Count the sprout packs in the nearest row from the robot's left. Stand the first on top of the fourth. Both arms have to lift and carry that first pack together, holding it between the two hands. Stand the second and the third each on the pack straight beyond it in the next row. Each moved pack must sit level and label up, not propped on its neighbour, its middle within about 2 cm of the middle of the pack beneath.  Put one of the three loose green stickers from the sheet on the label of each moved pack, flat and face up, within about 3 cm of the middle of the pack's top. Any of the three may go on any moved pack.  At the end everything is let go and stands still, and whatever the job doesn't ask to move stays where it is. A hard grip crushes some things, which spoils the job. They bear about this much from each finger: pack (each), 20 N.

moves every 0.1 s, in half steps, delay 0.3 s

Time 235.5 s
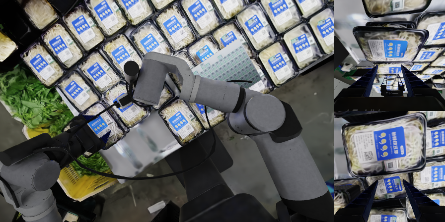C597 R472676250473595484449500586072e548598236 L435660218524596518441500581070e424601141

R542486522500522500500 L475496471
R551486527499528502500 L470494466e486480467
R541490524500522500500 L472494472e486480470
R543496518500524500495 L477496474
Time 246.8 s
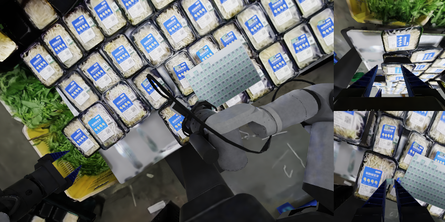C597 R515662230476596515554500584024e589598241 L409654187523596517443499582070e416587115

R488504480e477482508
R488504485501498498490
R489504483
R492504489500500500504
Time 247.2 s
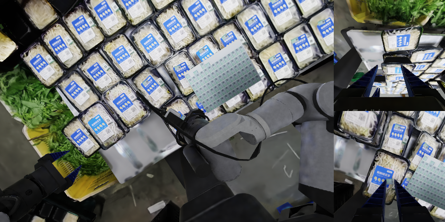C597 R511663224476596514551500586024e583599242 L409654187523596517443499582070e416587115

R492504489
R495502493500500500490e488482505
R497506494e488480505
R496508495503500499504
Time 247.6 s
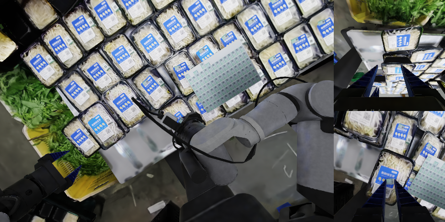C597 R509664221476596513551501586024e579599242 L409654187523596517443499582070e416587115

R497510494
R498506499500500500520
R499502502500500500520
R500502500500500500513
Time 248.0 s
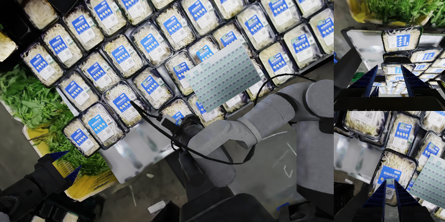C597 R508665220476596514550500586024e578597243 L409654187523596517443499582070e416587115

hold
hold
hold
hold
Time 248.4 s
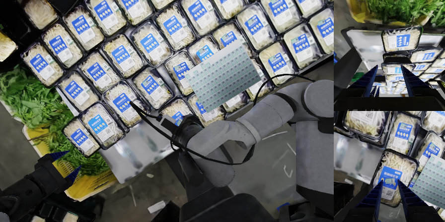C597 R508665220476596514550500586043e579597243 L409654187523596517443499582070e416587115

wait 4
R512486524502504501500
R525472547501510503500
R531478562503514504500
R533492562503514504500
R530498554503512504500
R530500559503514504500
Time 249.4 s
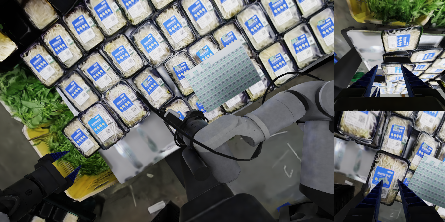C597 R512662228475596516555500583043e585594243 L409654187523596517443499582070e416587115

R531502562503514504500
R530502559504512502500
R528506558504512502500
R530510563503514504500
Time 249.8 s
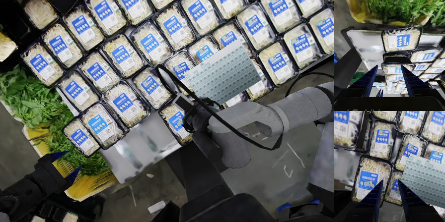C597 R519662240475595520563500578043e595590242 L409654187523596517443499582070e416587115

R529510556503514504500
R527514555504514502500
R527520560504514502500
R526520557504514502500
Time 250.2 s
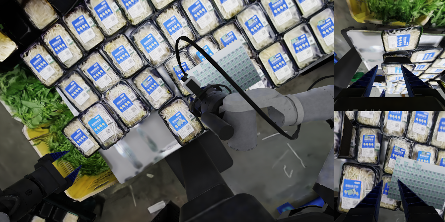C597 R524664251475594524570500572043e603588240 L409654187523596517443499582070e416587115

R527522555504514502500
R528526558503514504500
R528526553502514501500e514516491
R527526548502512501500e511518492
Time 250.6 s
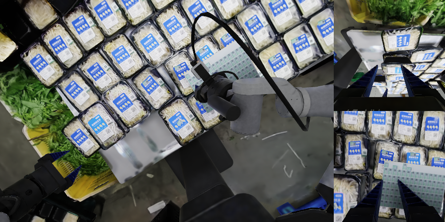C597 R529668262475592529576500565043e607588238 L409654187523596517443499582070e416587115

R521524541502508501500
R522520536502508501500
R515514526502506501500
R513516518
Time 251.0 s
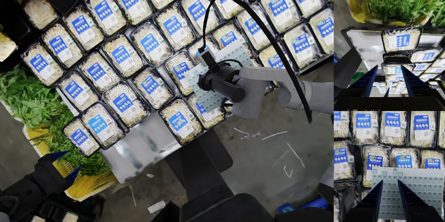C597 R534673271477592532581500559043e609590237 L409654187523596517443499582070e416587115

R513516514
R512514511
R509510509
R509510509
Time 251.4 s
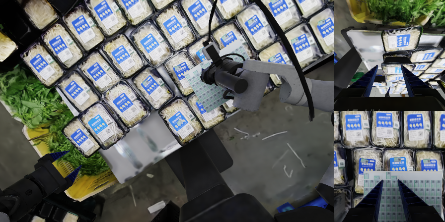C597 R537677276477591533582500557043e610591236 L409654187523596517443499582070e416587115

R508510506500502500500
R508510506
R506508506
R504504505
